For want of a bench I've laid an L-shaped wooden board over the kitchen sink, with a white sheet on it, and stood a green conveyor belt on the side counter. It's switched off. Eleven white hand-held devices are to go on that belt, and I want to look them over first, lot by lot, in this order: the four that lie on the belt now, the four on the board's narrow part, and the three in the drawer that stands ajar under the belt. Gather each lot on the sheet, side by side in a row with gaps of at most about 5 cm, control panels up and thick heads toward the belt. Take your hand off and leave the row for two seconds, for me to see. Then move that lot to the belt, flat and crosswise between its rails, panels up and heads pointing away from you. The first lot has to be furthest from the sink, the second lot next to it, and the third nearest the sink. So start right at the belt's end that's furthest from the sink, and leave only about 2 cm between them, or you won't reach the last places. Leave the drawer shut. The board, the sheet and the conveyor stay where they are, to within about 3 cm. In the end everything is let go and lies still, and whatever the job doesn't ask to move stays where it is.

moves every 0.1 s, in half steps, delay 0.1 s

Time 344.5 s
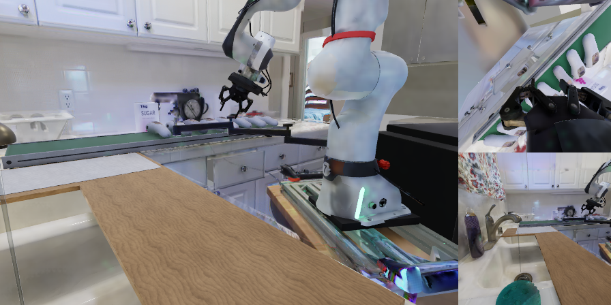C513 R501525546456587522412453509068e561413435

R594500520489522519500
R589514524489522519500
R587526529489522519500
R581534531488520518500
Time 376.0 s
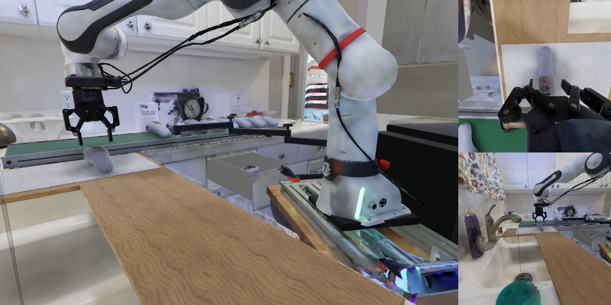C513 R402536445512599488417503444076e508442426

R546412553492522502500
R563452560491520500500
R579484560492518498500
R585498558491518500500
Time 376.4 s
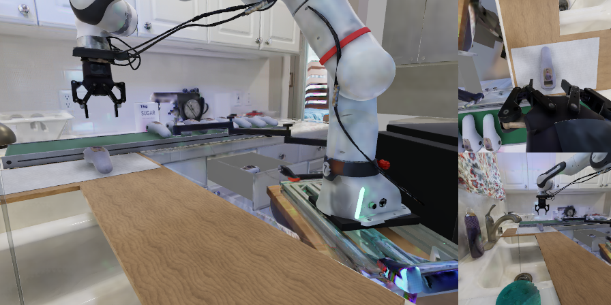C513 R408520454507598484411499454076e516434428

R583504553493516501500
R581502552494516503500
R582500554494516506500
R578498552496514507500
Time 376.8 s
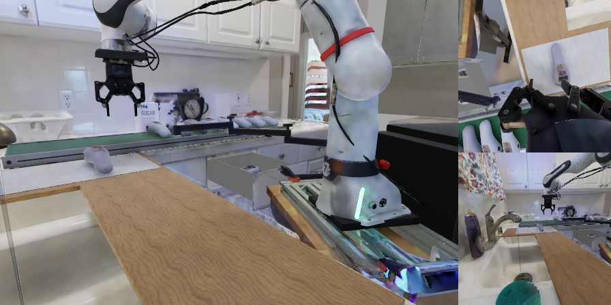C513 R419521463505598481406498465076e523428430

R580498553495512509500
R580498553495512509500
R578498552495512509500
R577498554496512507500
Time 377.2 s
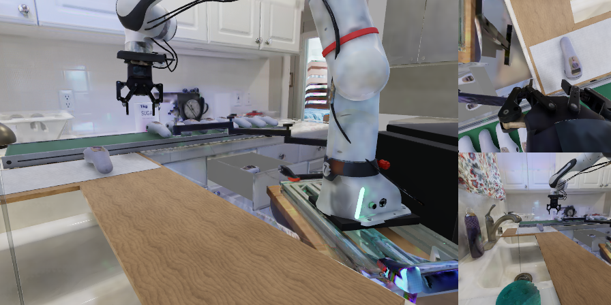C513 R430521472501598479403495474076e531422430

R577498556496512507500
R570498555495512509500
R570496555495512509500
R569496556497512510500
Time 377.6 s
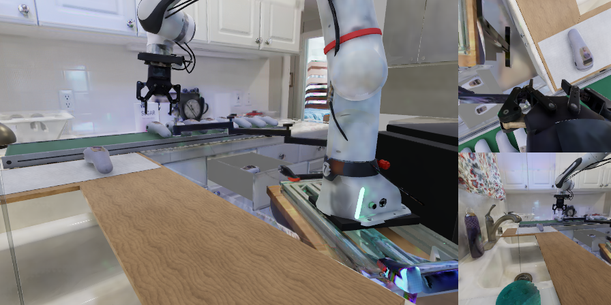C513 R441521480497597477402493483076e537419431

R568496556498510508500
R568496558498510508500
R568496558498510508500
R564496558499512511500
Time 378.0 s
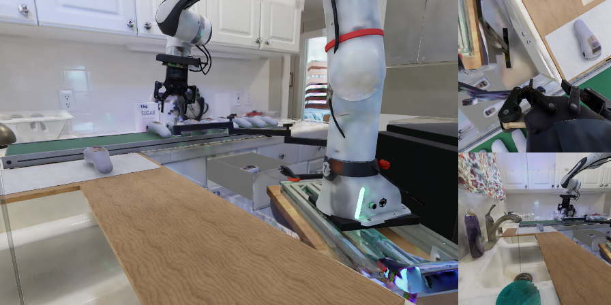C513 R452521489492597476401490492076e543416431

R566496559499512511500
R567494560500512509500
R566494559500510509500
R565494561500510509500
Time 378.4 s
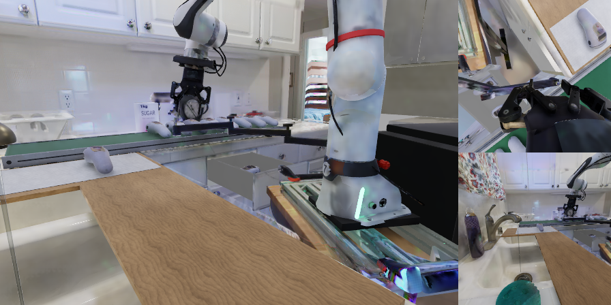C513 R464521499486596476401486503076e549414432

R564494563500512509500
R562494562500512509500
R563494564501512510500
R563494564501510510500
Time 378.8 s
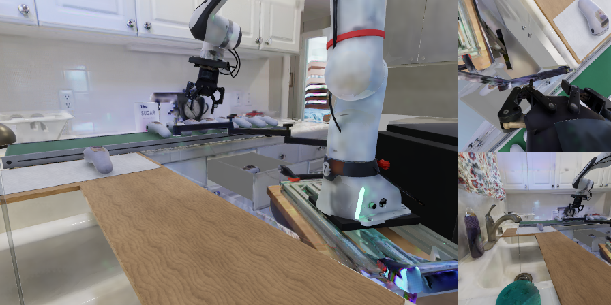C513 R475521508480595476402483513076e553413432

R561494563502510508500
R562494566502510508500
R561494568502512508500
R561494568502510508500
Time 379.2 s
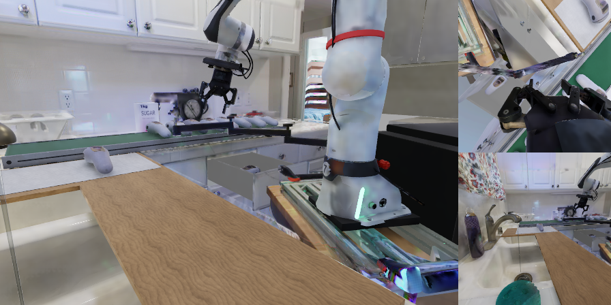C513 R486521517475594478404480522076e556413433

R563494569502510508500
R564496570502510508500
R563496569502510508500
R562498571502512508500
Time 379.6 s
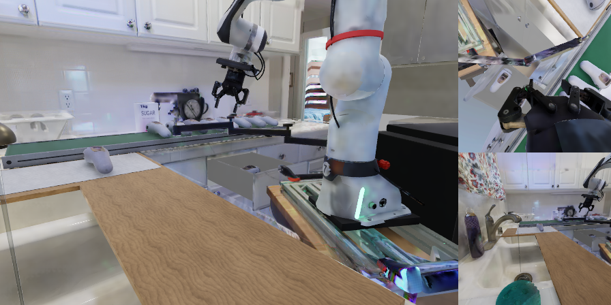C513 R497520526470593481408476530076e558413435

R562500573503512506500
R560502574502510505500
R562506578502510505500
R562508582503510504500
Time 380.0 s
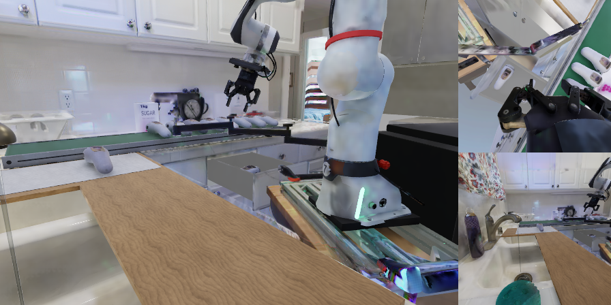C513 R508520534464592484412472539076e560413437

R560510586503510504500
R553528582503510504500
R548548579503510504500
R540560572503508504500
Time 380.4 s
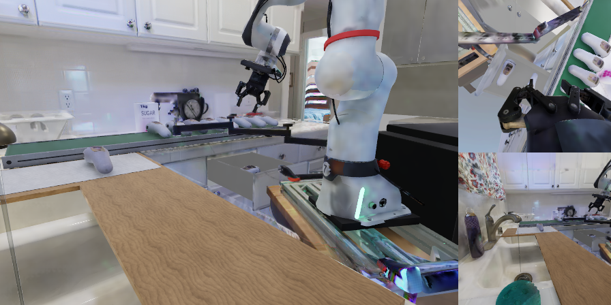C513 R517521541460591488417470547076e560414439

R529580564504508502500
R517592555504510502500
R509598546504510502500
R507604538505510503500
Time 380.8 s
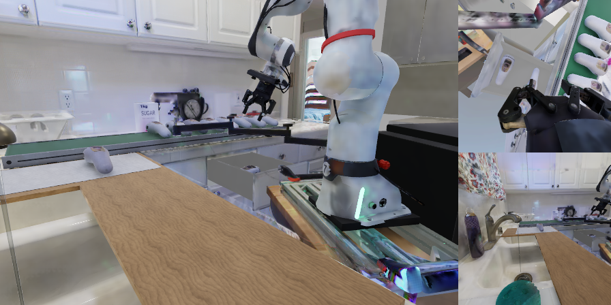C513 R522531547456590492423467554076e558417445

R507606533505508503500
R506602531504508505500
R506602531504508505500
R505604532504510505500
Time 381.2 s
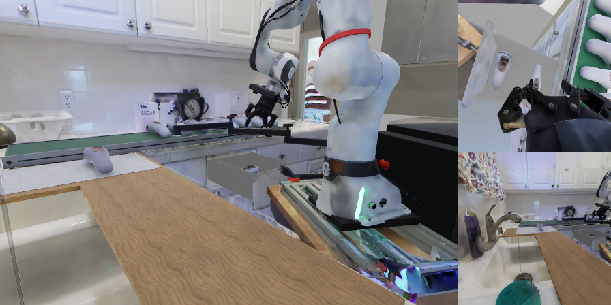C513 R525547549453588497429465562076e554421452

R503604531505510503500
R501606530507510504500
R500606530507508504500
R500600530506508506500
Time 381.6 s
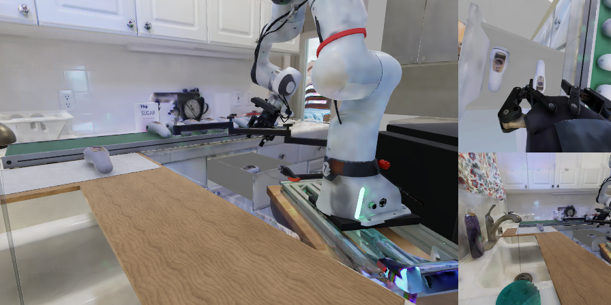C513 R527561551451587503437463568076e551426458

R496578528504504505500
R490566531505502503500
R482554533505500503500
R475548537507500504500
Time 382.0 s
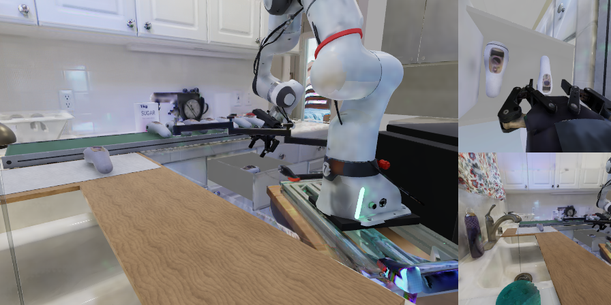C513 R528571551451587506441462571076e549431463

R475546537507498504500
R476542535505498503500
R480540532505496503500
R480536532505496503500
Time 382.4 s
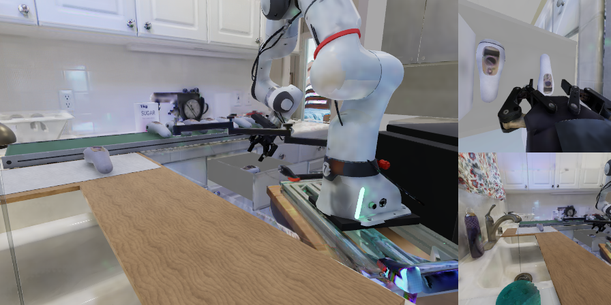C513 R527575551450586508444461573076e548433465

R480534532505496503500
R480534532505496503500
R481532531505496503500
R482526529505494503500
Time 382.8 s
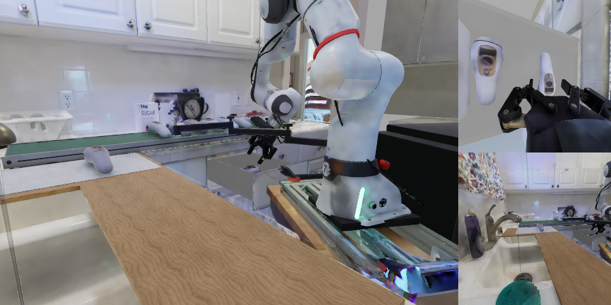C513 R526578552450586509445461574076e547435467

R482520529505492503500
R483516527505492503500
R483514527505492503500
R481514526505492503500
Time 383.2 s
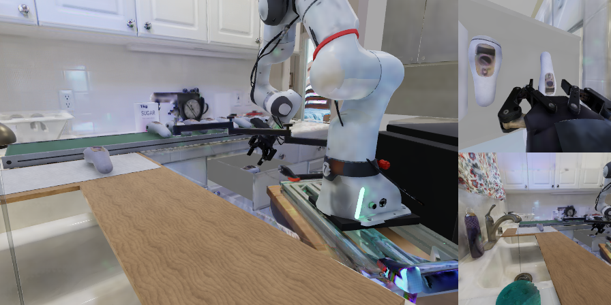C513 R526579553450586510445460574076e547437468

R485514524504494502500
R490512518
R495508509
R498502504
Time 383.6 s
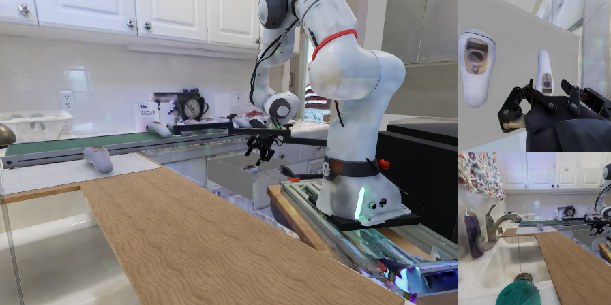C513 R524581556449586510444458572076e547439470

R498496499
R499494497
R500492496
R500494496
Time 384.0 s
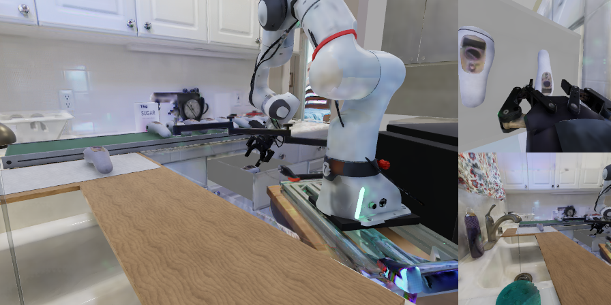C513 R524581556449586510444458571076e546439471

R500494496
R500494496
R500494496
R500494496
R500494496
R488508498508506490500
R476524498516512479500
R470544501518512476500
R464558499515508476500
R469570506509502484500
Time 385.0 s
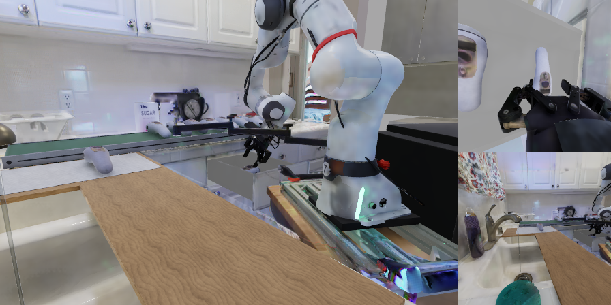C513 R521583557455587518445457572076e544440470

R482580515506500489500
R489580528504500493500
R492580535504500493500
R491568534503500495500
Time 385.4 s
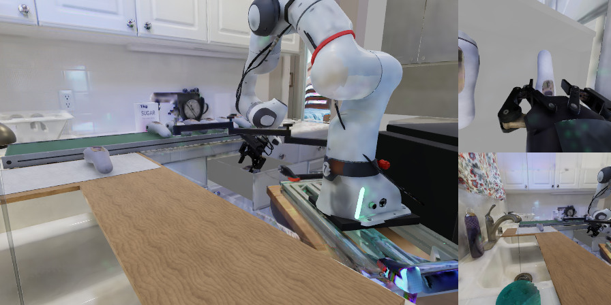C513 R517592557459589520444458572076e539445471

R490558531503500495500
R494542524
R497530521
R499522518
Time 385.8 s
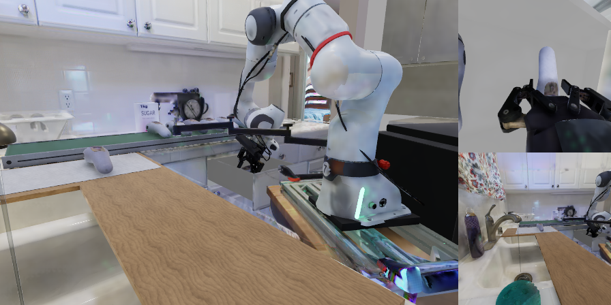C513 R515596559459589520444459571076e537450474

R501518514
R502518513504502497460
R502518513504502497460
R501518510502500496460
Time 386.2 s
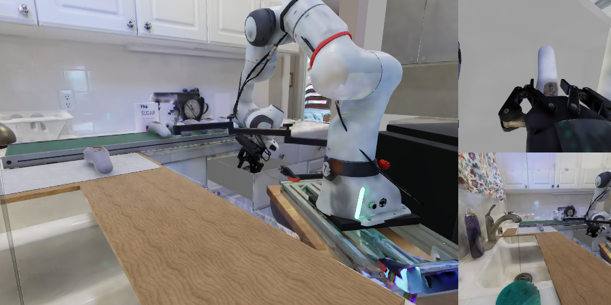C513 R515597560460589521444458571067e537451474

R501514507501498498460
R500500500500500500460
R500500500500500500460
R500500500500500500460
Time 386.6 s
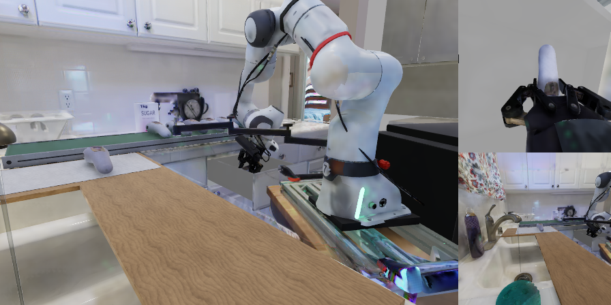C513 R515597560460589521444458571059e537451474

hold
R502494496
R503488495
R506482494
R508474490
R521432475
R531388460
R537344450
R527360451
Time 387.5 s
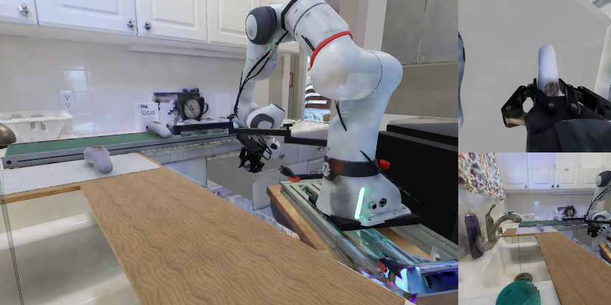C513 R518593559461589522444458571059e538448472

R521346441
R511342438
R508332436495500502490
R501366444494500503490
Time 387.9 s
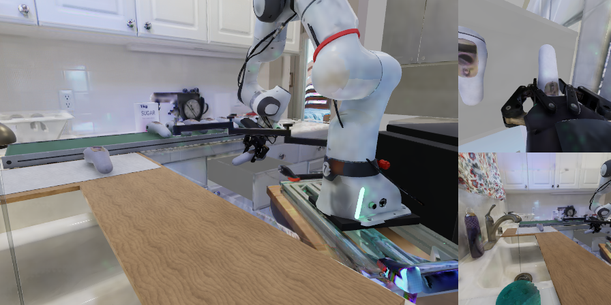C513 R522574558461589523443457570059e543434463

R496358445493500505490
R495354447493500505490
R495340451493500505490
R492324452492500507490
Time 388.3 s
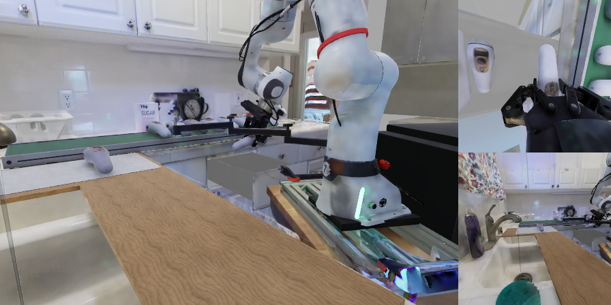C513 R522553556463590524442457570059e549422451

R492366452492500507490
R494366449492502507490
R497366448492502507490
R496352450491502504490
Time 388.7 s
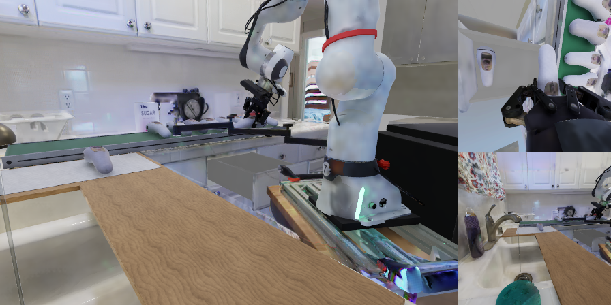C513 R521533555462589524443457570059e558415440

R492336452493500505490
R494376453492500507490
R496420457492500507490
R502466462491502504490
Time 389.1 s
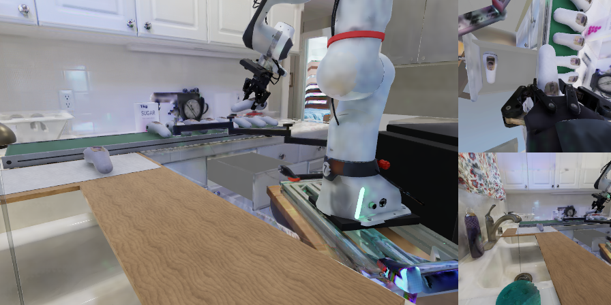C513 R519513553460588525444455569059e566411431

R504496468491502500490
R503508470489502499490
R502506471491500500490
R502500476493500501490
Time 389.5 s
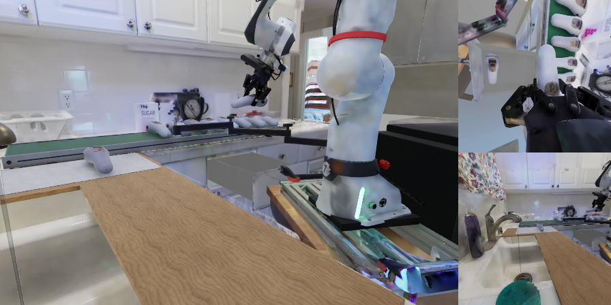C513 R520513551460589522444457571059e568410429

R502494483
R501490489
R499490493
R499494497
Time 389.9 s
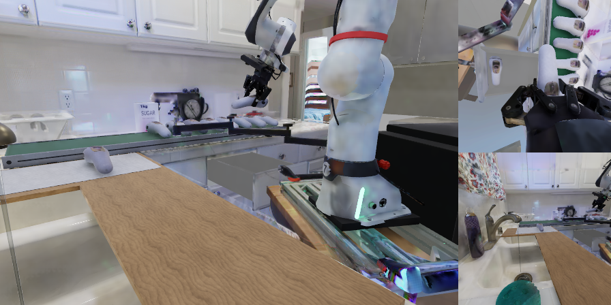C513 R520513549460589521444458572059e569410429

hold
hold
R499504502
R500504504
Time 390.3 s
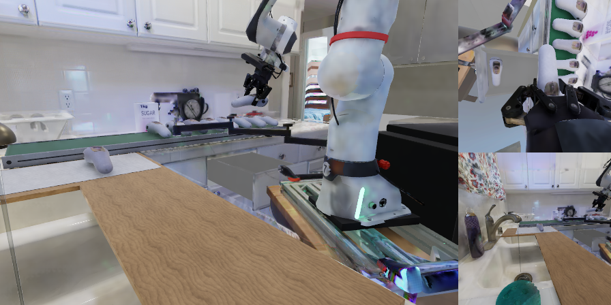C513 R520512549459589521444458572059e569410428

R500502504
R500502504
R500502504
R500502504
R500502504
R500502504
R465500497502488496490e487502507
R370496467502456492490e462506515
R240494412505410487490e425514527
R269496423504420489490e430514528
R193502361503392486490e398522535
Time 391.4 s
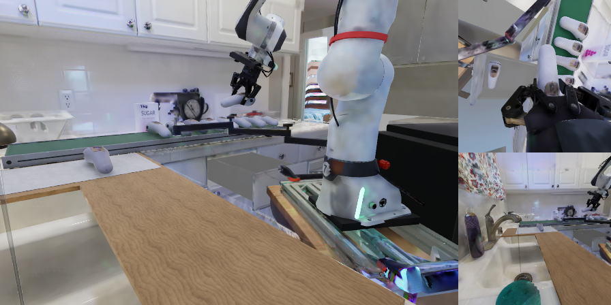C513 R494510538458590510425459552059e565410428

R295512400501420489490e421520532
R232512318501388489490e396530527
R313512367502416492490e419524522
R265510277498386495490e400534516
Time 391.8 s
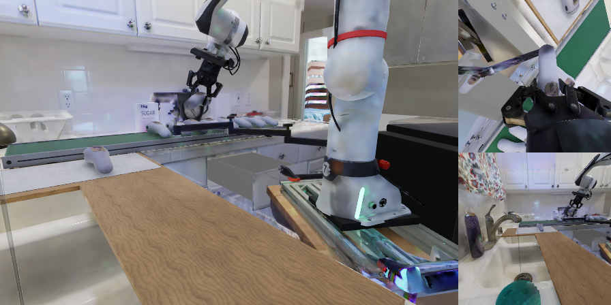C513 R457511513462592491408463510059e553413430

R337510340497416496490e424528513
R318508272495398497490e410536505
R334508251494396499490e409538500
R380506313496420500490e430532503
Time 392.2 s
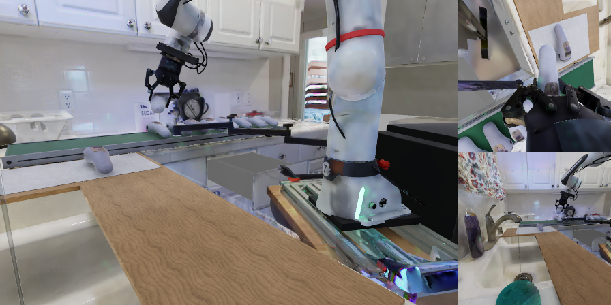C513 R434512484472593475411465472059e544416430

R412506358495438502490e442528502
R459506438497464501490e464520508
R485502490497480501490
R496500511497490501490
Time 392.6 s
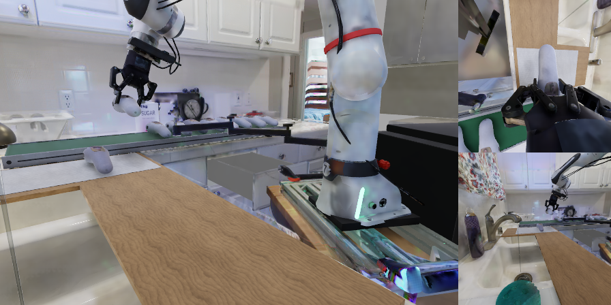C513 R420513460481592466423465447059e536419428

R498498512497494501490
R498498508497494501490
R497500505497494501490
R496500503
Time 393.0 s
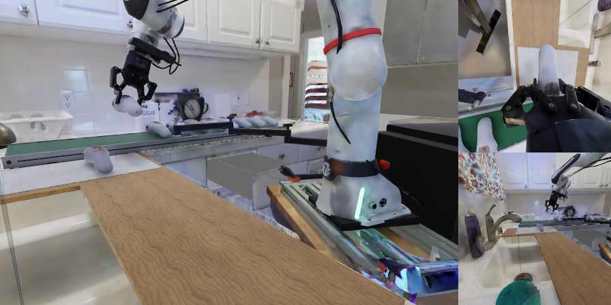C513 R420513461481592466424464446059e535419429

R496502503
R496502500
R497500496
R498498495
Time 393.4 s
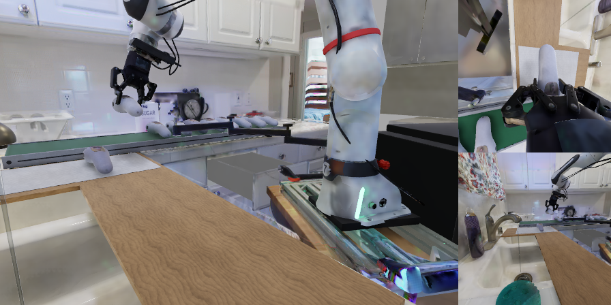C513 R420513462482592465425464445059e535420430

R498498495
R500496496
hold
hold
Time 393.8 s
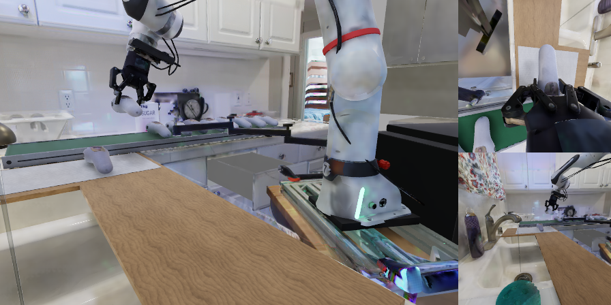C513 R420513461482592465425464445059e534420430

hold
R503528495
R505558491
R506576489
R505596491
R505606491
R504598493
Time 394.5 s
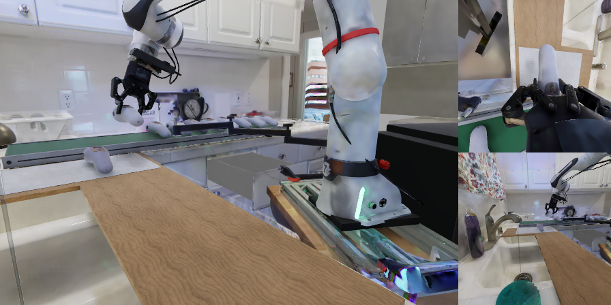C513 R421522460483591463425464445059e533421431

R504594493
R503584495
R503574495
R503564495
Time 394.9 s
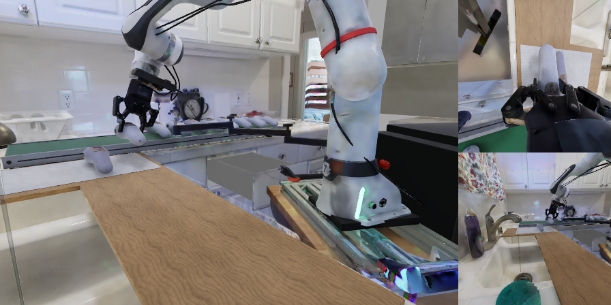C513 R422536458483591463424464446059e529424432

R502548496504500505490
R501540498504500505490
R503534499505500503490
R502532501
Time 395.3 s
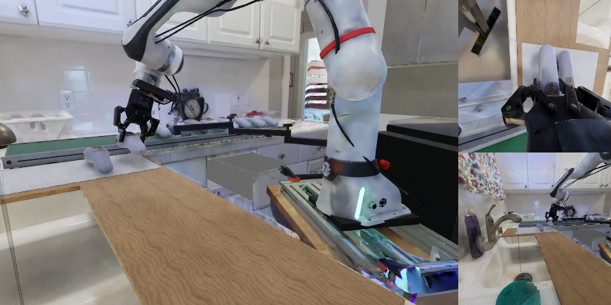C513 R422542458483591462425463445059e527425433

R503530499
R503530499
R501530498
R501530498
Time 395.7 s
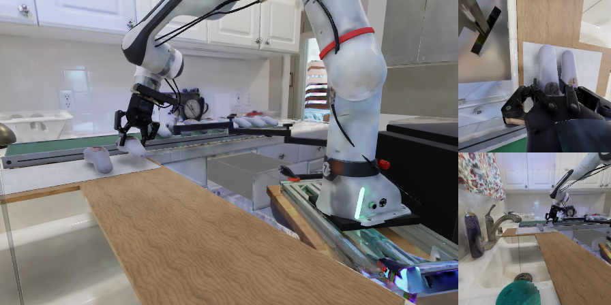C513 R422545457483591463425464445059e526426434

R500526500
R502520501
R502514501
R502510501
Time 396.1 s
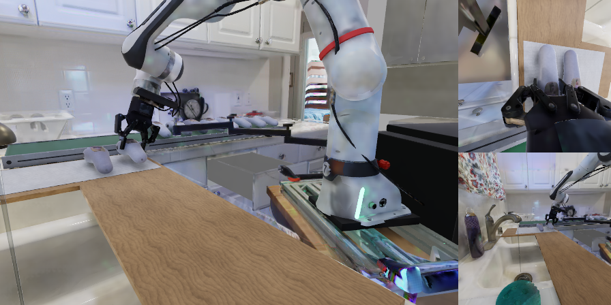C513 R422547457483591463425464445059e525427434

R502510501504500505490
R502510501504500505517
R503508499504500502517
R504504497502500501517
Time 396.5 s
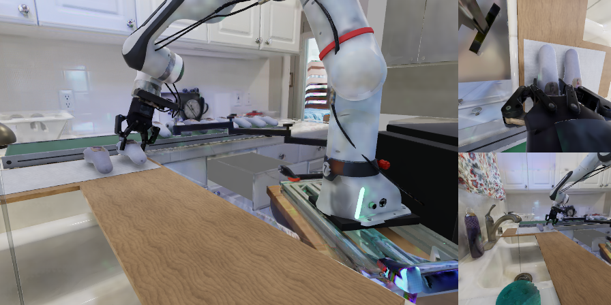C513 R422548458482591464425463445065e525427434

R504500497502500501511
R504500497
R505500498
R507500499
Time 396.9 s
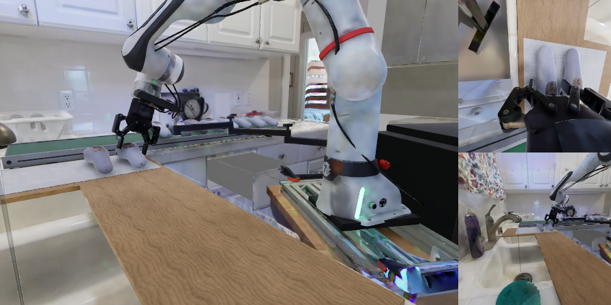C513 R422549457481591464425463445076e525427433

R506498501
R504498502
hold
hold
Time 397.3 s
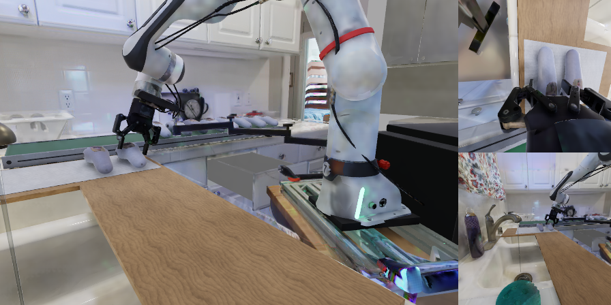C513 R422548457481592464425463445076e526427433

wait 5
R503488504
R507474508
R518432521500498500492
R530392533500498500492
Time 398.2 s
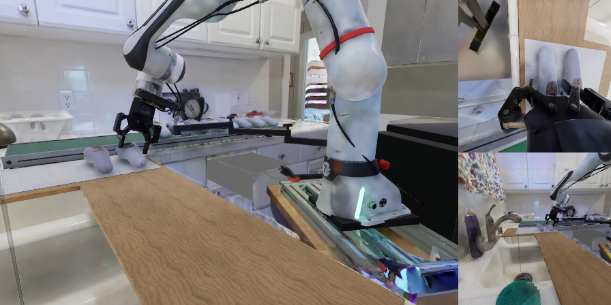C513 R422546459480592465425463445074e528425433

R551366549500486500494
R567356560504476502500
R578384566504472500500
R582416566504474500500
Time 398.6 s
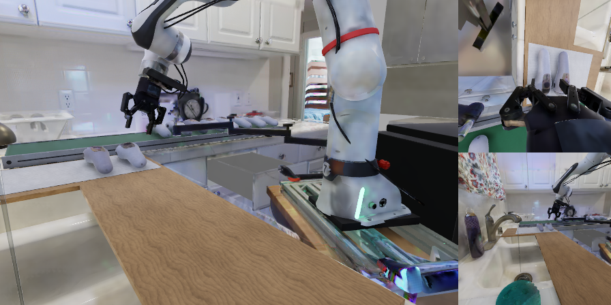C513 R429527466480591464431461439068e535420431

R582452563505476498500
R583478561504476497500
R585494558504476497500
R589500558504476497500
